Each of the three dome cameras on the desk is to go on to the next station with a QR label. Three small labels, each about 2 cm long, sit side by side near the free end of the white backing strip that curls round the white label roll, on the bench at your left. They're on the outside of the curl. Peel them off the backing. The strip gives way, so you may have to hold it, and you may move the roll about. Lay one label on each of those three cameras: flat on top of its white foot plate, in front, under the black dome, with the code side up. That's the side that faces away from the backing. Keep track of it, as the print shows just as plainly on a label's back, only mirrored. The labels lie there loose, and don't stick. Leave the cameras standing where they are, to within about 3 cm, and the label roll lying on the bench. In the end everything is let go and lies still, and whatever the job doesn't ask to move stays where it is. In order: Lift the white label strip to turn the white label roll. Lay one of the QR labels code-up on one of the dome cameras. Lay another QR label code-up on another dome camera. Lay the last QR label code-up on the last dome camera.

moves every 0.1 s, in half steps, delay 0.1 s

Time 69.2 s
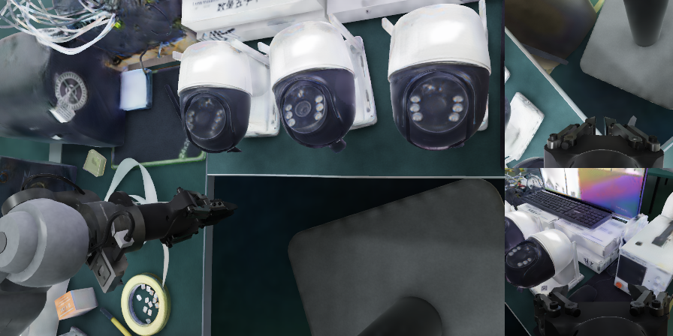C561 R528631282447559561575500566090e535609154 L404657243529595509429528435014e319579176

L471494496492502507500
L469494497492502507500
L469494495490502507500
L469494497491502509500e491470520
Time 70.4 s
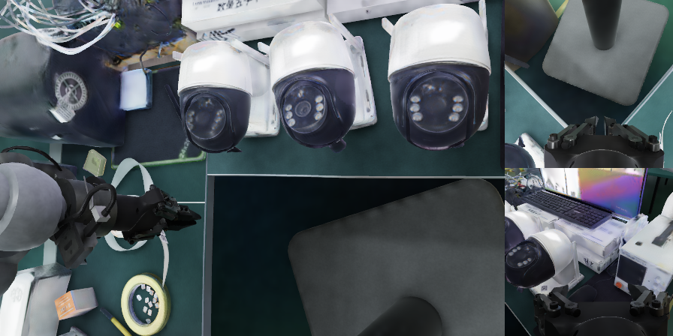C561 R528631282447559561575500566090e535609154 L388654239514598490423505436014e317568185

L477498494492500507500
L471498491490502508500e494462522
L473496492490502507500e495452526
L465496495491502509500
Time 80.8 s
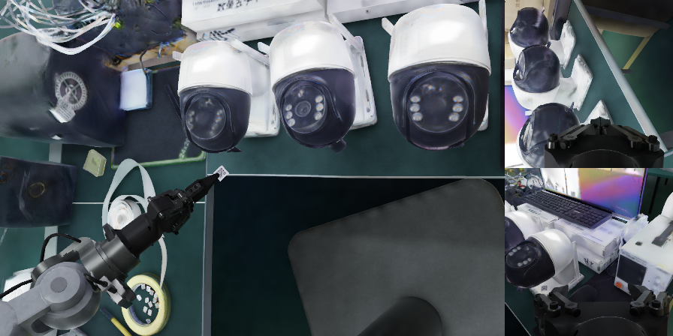C561 R528631282447559561575500566090e535609154 L397660259559552563464586463000e310556170

L529508504504500495500e507528508
L527510504504498495500e508530506
L530510503504498495500
L525506503
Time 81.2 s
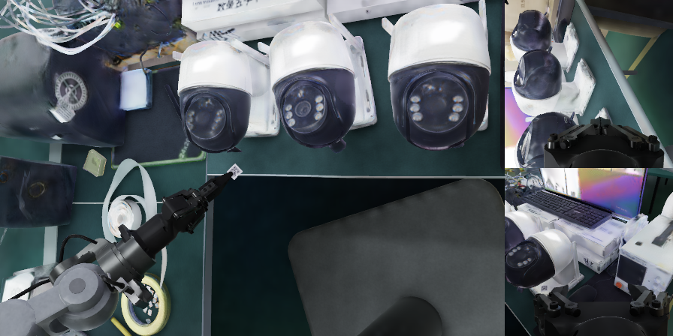C561 R528631282447559561575500566090e535609154 L404662260560547565468588465000e312561173

L523508502503498497500
L526508505504498495500
L530510503502498496500
L525508507503498497500
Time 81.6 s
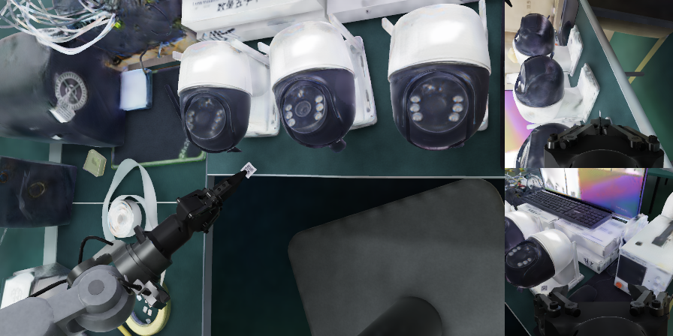C561 R528631282447559561575500566090e535609154 L408663261560545566470589467000e313565176

L529508504504500495500
L527510504503498497500
L526510505503498497500
L524506505e510524502
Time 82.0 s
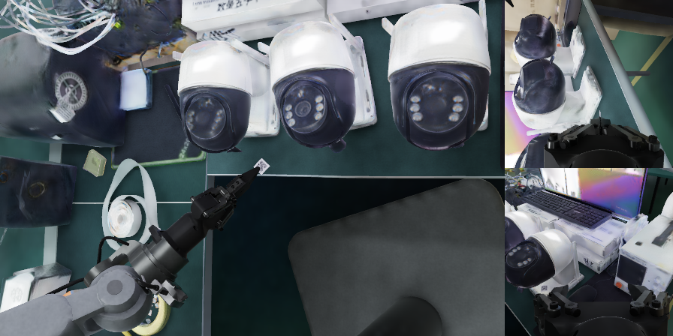C561 R528631282447559561575500566090e535609154 L415665262561541568472591470000e316570179

L521506507501498498500e508522502
L524504511
L527506512502500496500
L524506515
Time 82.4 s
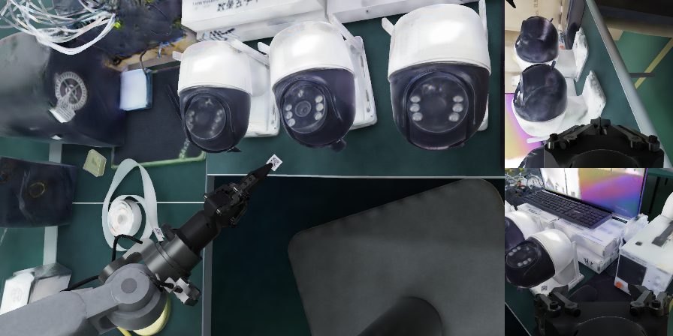C561 R528631282447559561575500566090e535609154 L420665264561539569474592471000e318574181

L522508514
L525504513503498499500
L525506513
L520506509
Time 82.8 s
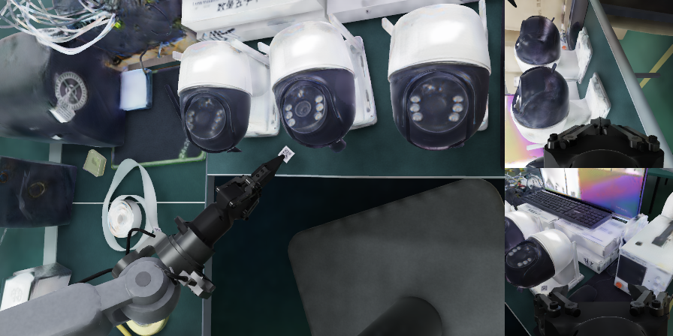C561 R528631282447559561575500566090e535609154 L425667267561538570475593472000e321577185

L516504514501500498500
L519506515
L523504517
L523504517e515522507
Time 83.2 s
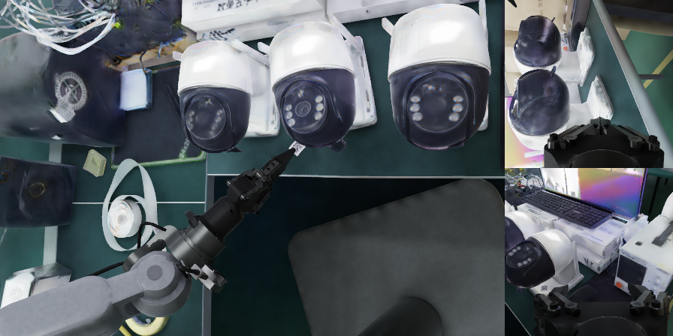C561 R528631282447559561575500566090e535609154 L429667270561537570476593472000e323580187

L522506519e515522505
L523506517501500498500
L525504518
L513504510
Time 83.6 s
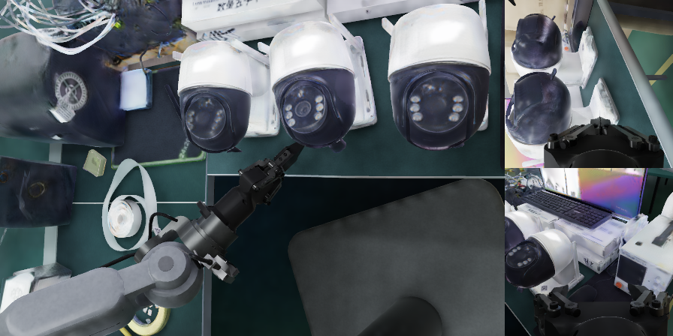C561 R528631282447559561575500566090e535609154 L432668273561536570476593473000e326583189

L512504512
L513506515
L517504516
L513506515
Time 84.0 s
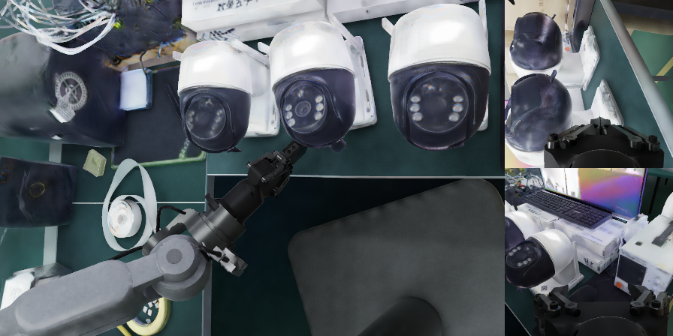C561 R528631282447559561575500566090e535609154 L436668276562536570476593473000e328585192

L511506514
L512506512
L510506511
L509504509
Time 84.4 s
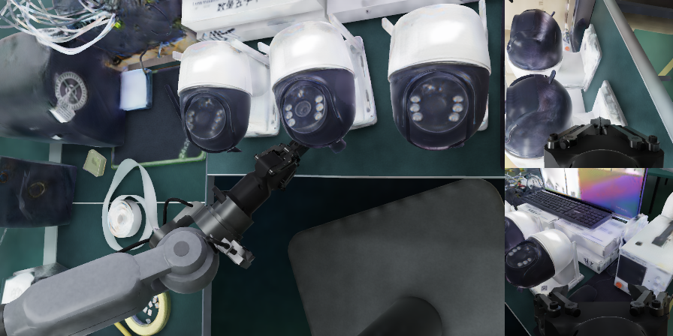C561 R528631282447559561575500566090e535609154 L438669279562536570476593473000e330587194

L507504508
L507504508
L506504507
L506504507
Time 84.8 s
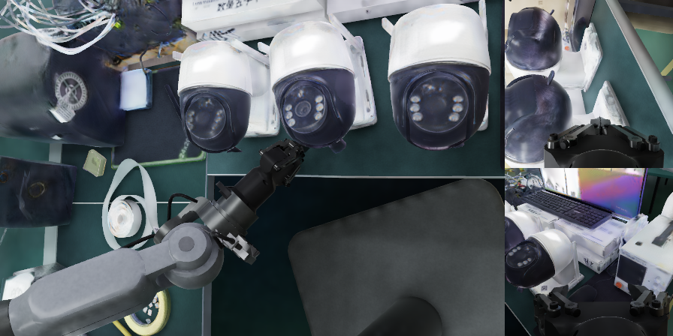C561 R528631282447559561575500566090e535609154 L440670280561536570476593473000e332588195

L506506507e508512497
L506506505e508512497
L508504506
L508502506
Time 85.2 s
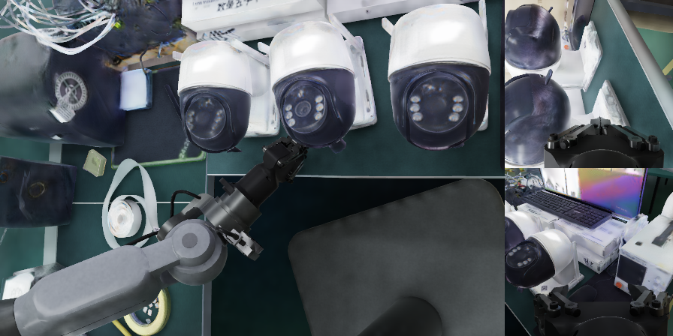C561 R528631282447559561575500566090e535609154 L441670282561536570476593473000e333589196

L508504506
L508506506
L505504502
L505504504
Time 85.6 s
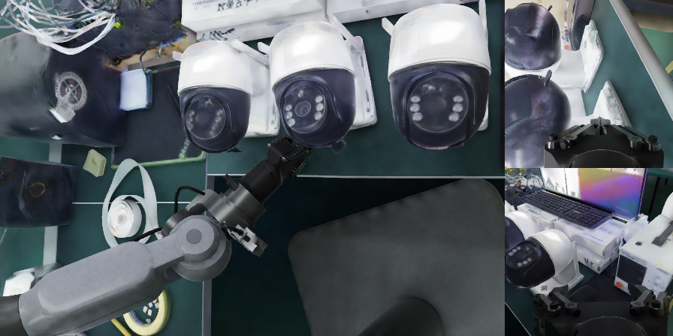C561 R528631282447559561575500566090e535609154 L442671283561536570476593473000e334590197

L506506505
L505504502
L503504499
hold
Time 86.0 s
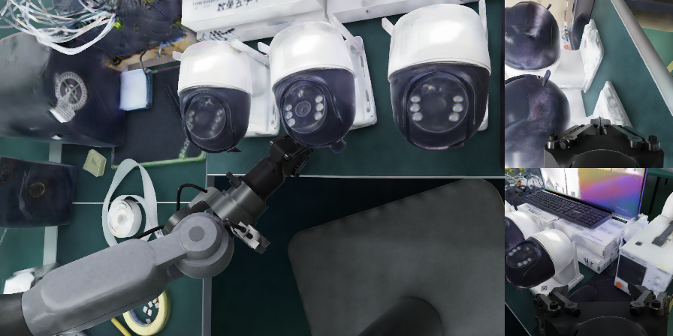C561 R528631282447559561575500566090e535609154 L443672284561536570476593473000e335590197

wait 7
L500500500501500498514
L500500500501500498508
L498500499502500501505
hold
hold
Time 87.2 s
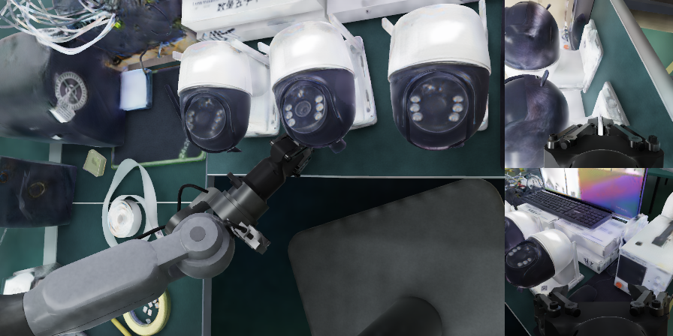C561 R528631282447559561575500566090e535609154 L443672284561536570477593473007e335590197

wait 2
L496498494
L490498489
L483498484
L481496480
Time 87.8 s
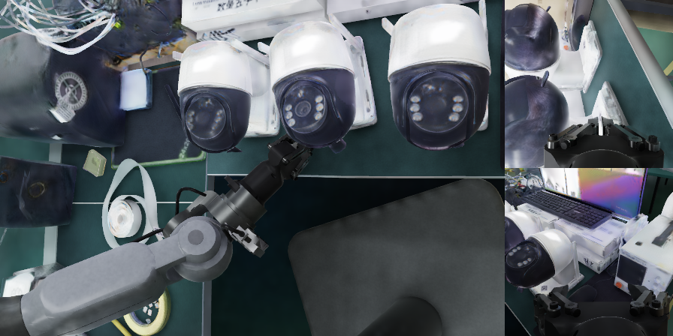C561 R528631282447559561575500566090e535609154 L441671282561535571476593473007e334590195

L481494478
L483492479
L483490479
L488494488
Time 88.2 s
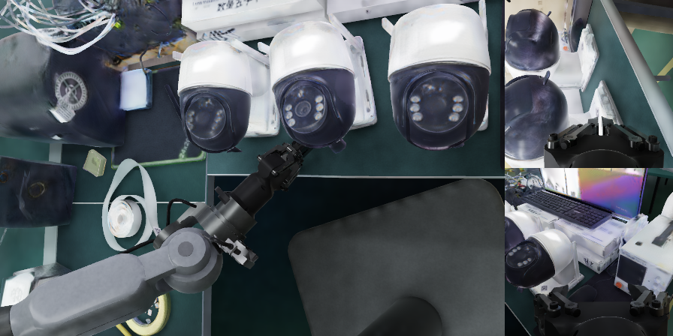C561 R528631282447559561575500566090e535609154 L438671278561536570476593473007e331588193

L488494488497500501508
L485490484497500501508
L481490480497500501506
L481492478
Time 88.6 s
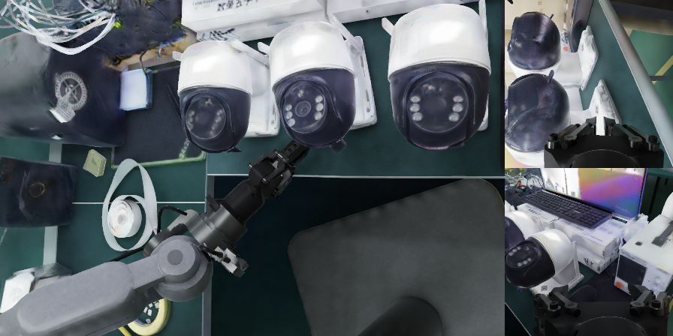C561 R528631282447559561575500566090e535609154 L435669275561537570476593472013e328586190

L483492479498502504500
L483492479
L482490481497502501500e484488473
L482494481e486490474
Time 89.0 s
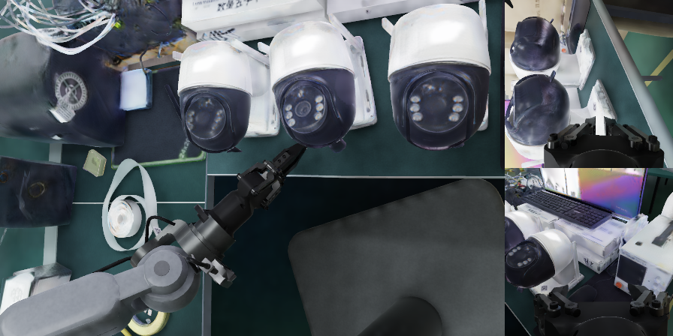C561 R528631282447559561575500566090e535609154 L430668270561539569474592471014e324582186

L483492484495500502500
L482492481493502506500
L479490484493502506500
L480492482493502506500
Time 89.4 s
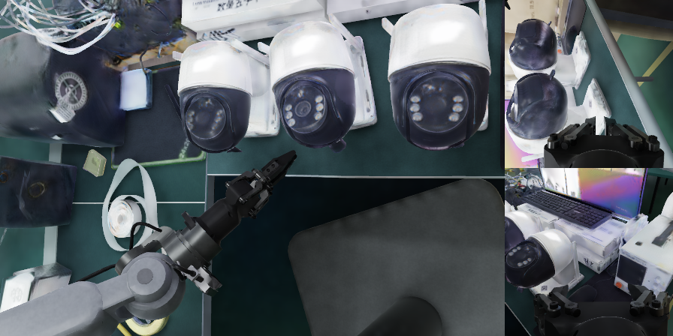C561 R528631282447559561575500566090e535609154 L426666266560544567471590467014e320578182

L480492482493502506500
L480490482493502506500
L486492487494502504500
L485492489491502505500
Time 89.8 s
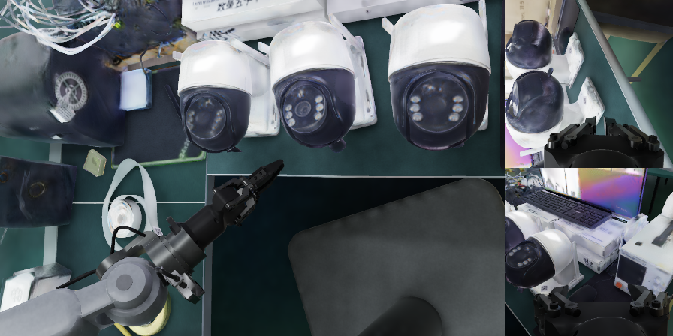C561 R528631282447559561575500566090e535609154 L422665263559549564467587463014e318574180

L477494487490502507500
L474490490490502508500e487476481
L475492488487504509500
L477486494490504508500
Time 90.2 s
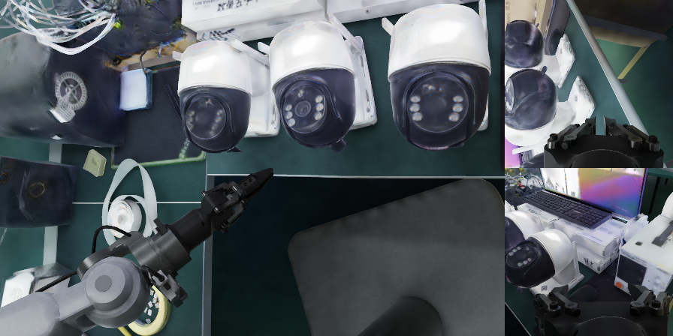C561 R528631282447559561575500566090e535609154 L417665260557558558462582457014e315569177

L483488499494502504500
L485490495494502504500
L477494492490502508500
L475490493489502510500
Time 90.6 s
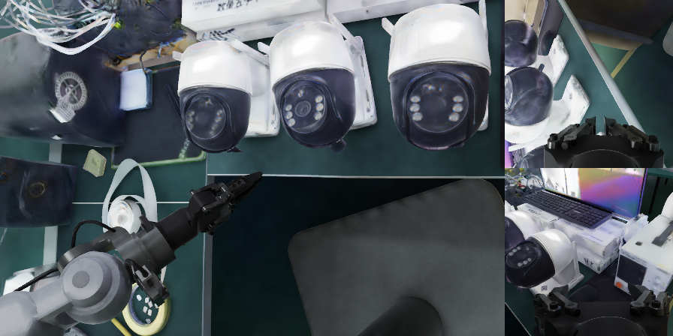C561 R528631282447559561575500566090e535609154 L412664258555565552456576451014e313564175

L476488491490502508500
L476490491488502508500
L485492495493502506500
L486490498495502506500
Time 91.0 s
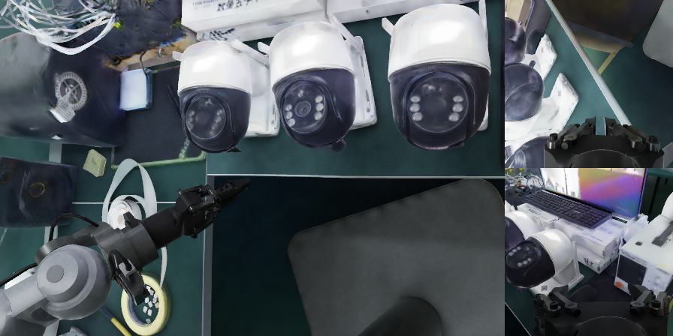C561 R528631282447559561575500566090e535609154 L408662256552572547452569447014e312561174

L477492492490504508500
L473490492488504508500e495490487
L472488494490502508500e497492488
L475490493490502508500
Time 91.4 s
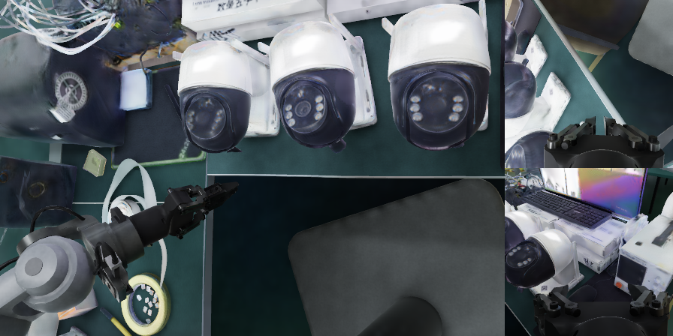C561 R528631282447559561575500566090e535609154 L403661253548578539446562443014e311558173

L486492496493502506500
L483490499493502506500
L479492493490502508500
L473488496490502508500
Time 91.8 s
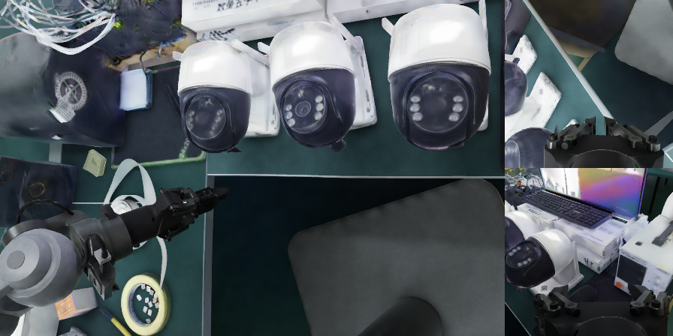C561 R528631282447559561575500566090e535609154 L399660251544583533442555439014e311556173

L475488493490504508500
L472490494490502508500
L483494499493500506500
L481494498495502506500
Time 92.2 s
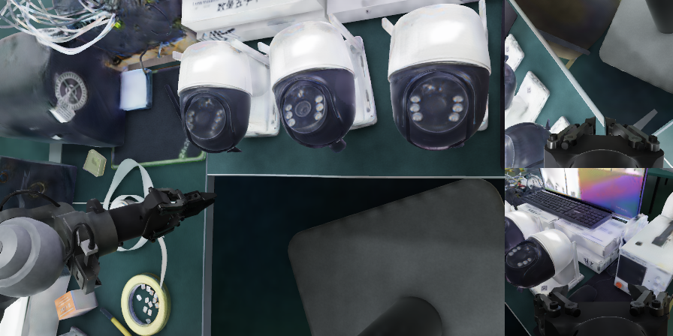C561 R528631282447559561575500566090e535609154 L395659249540588525438546436014e310554173

L477492494490502508500
L472490494489502510500
L473490496490504508500e501500503
L475490493490504508500e501500503
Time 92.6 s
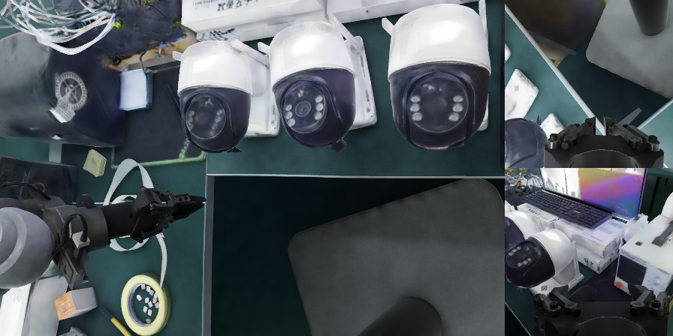C561 R528631282447559561575500566090e535609154 L389657247534593516433536435014e310552174

L483494499493500506500
L484494497493502506500
L477492494490502508500
L472490494490502508500
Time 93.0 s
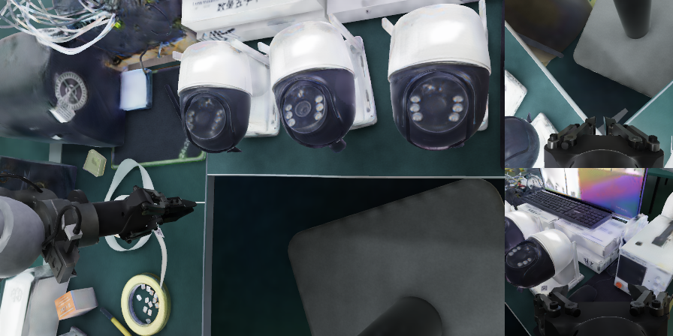C561 R528631282447559561575500566090e535609154 L385657244529595509431527433014e310551176

L474490495490504508500
L472492494489502510500
L483494499493502506500
L484494497493502506500
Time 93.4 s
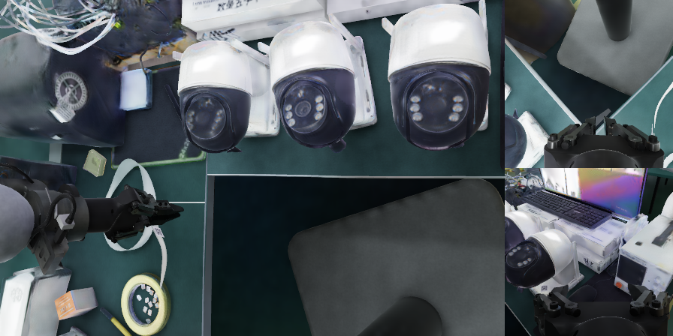C561 R528631282447559561575500566090e535609154 L380655243524597502428519433014e311550178

L476494491490502508500
L473494492490502508500
L473494492490502508500
L475494493490504508500
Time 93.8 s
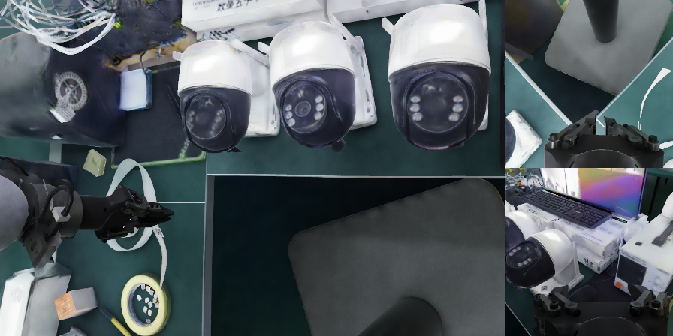C561 R528631282447559561575500566090e535609154 L375654240518598494427509433014e311549180

L482496496490502507500e502504510
L484500497493500506500e503504508
L485502495494502504500
L484504493494502504500
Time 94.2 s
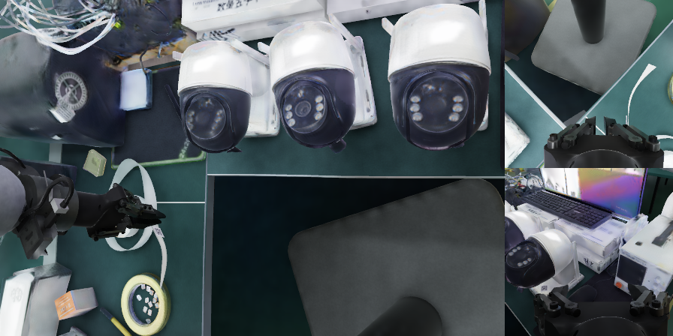C561 R528631282447559561575500566090e535609154 L371654239513598488425502434014e312549182

L483504494494502504500
L485502493494502504500
L486502496496500505500
L488502497496500505500e502484514
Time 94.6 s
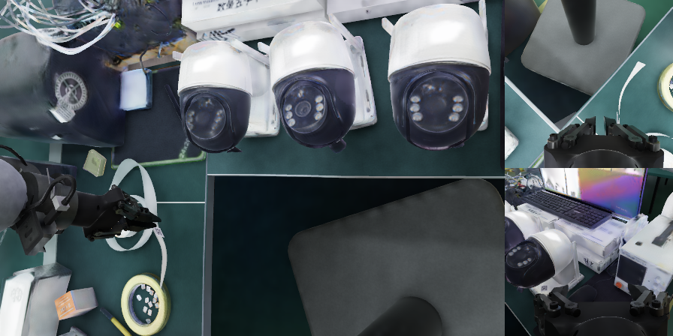C561 R528631282447559561575500566090e535609154 L369654238511598484425498434014e312548183

L488502497496500505500e503480517
L487500499497500503500
L490500498497500503500
L490500498
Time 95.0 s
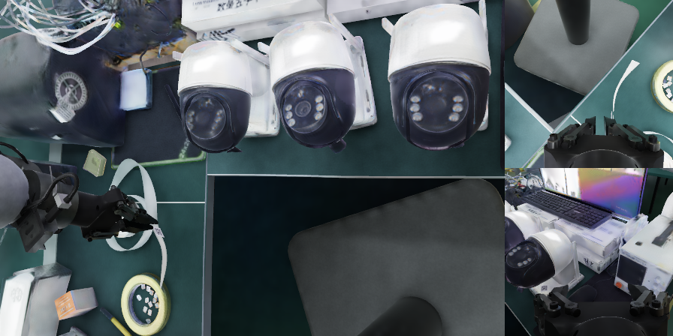C561 R528631282447559561575500566090e535609154 L366655237508598481425493435014e312546186

L492502498497502501500
L490504498497502503500e504484515
L490504498e505480518
L490502498497500503500
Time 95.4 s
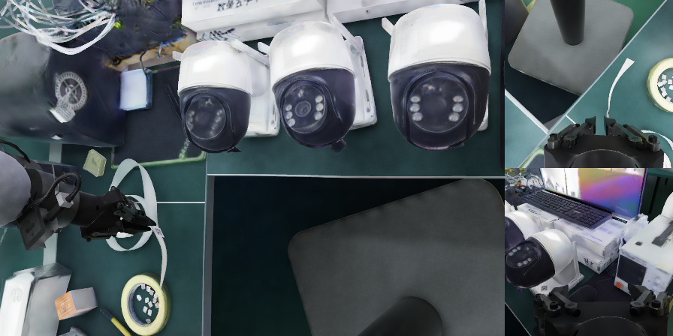C561 R528631282447559561575500566090e535609154 L365655236507598479424492436014e313545187

L490504498
L492504498497500503500
L490504498
L496502498
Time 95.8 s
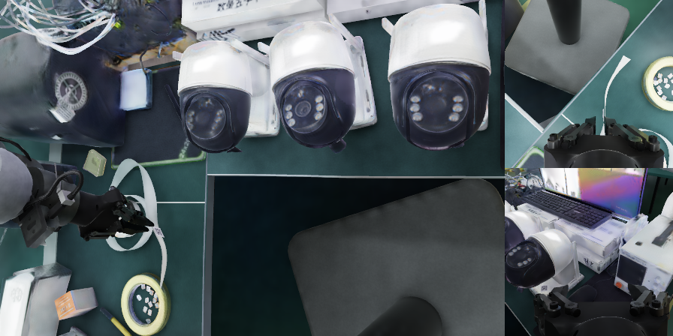C561 R528631282447559561575500566090e535609154 L363656236505597477424489436014e313543189

Le501490507
Le501490507
hold
hold
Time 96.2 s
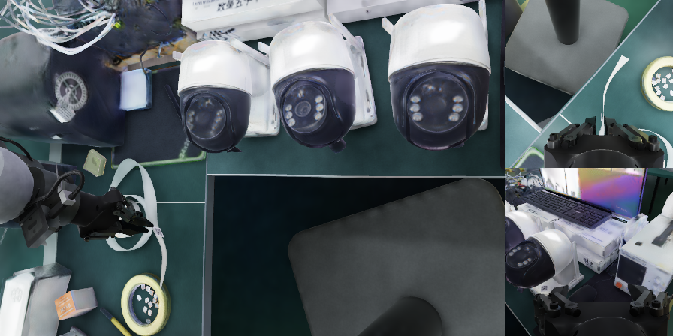C561 R528631282447559561575500566090e535609154 L363656235505597477424488436014e313542189

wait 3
L497508497
L498516495499500502500
L499522493
L501522494
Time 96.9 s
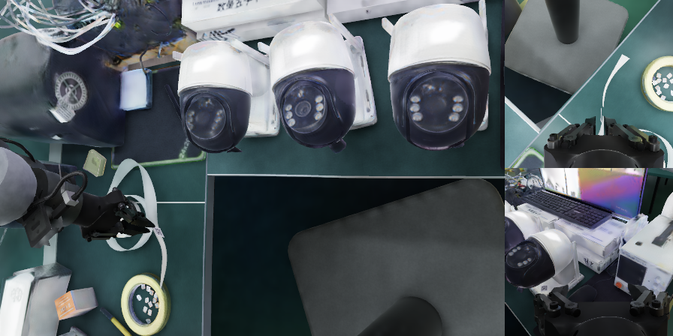C561 R528631282447559561575500566090e535609154 L363659235504597477424488436014e314543190

L500518496
L500514496
L500508496e503492508
L501504498e503488508
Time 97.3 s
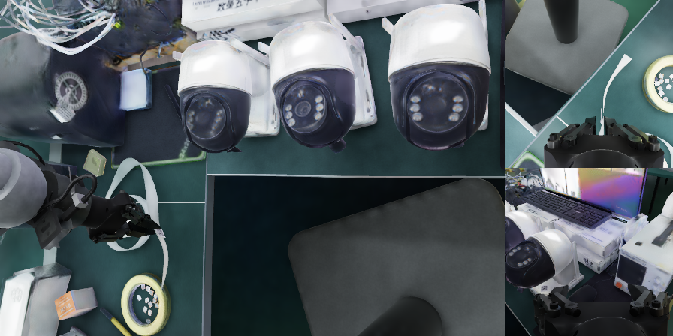C561 R528631282447559561575500566090e535609154 L363661234504597476424488436014e314544190

L499500502500502500492
L500502500500502500492
L498504499500500500495
L498504499
